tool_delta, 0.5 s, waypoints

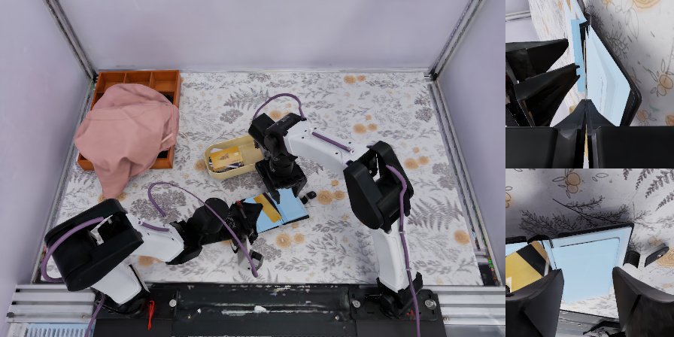R 71 916 443, -1 100 0, 90 1 43, 49. L 2 902 396, 82 45 34, -40 89 -21, 0. Camera 964, -1 87 50, 100 2 0

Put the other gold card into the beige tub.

R502514520498498503458 L498509525499498503499
